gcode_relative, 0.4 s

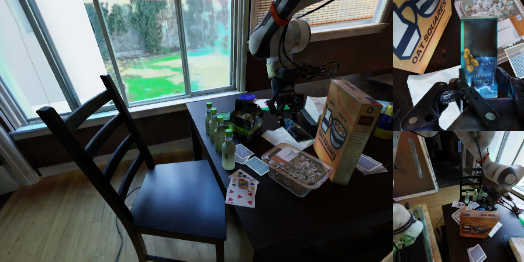R 510 -156 137, -49 11 -87, 22 97 0, 50. Camera 95 396 514, 78 -33 -53, -44 -89 -8

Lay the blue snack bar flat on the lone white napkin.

G91 G1 X19.0 Y-33.1 Z-3.2 A0.1 B0.2 C-10.2 S30.0
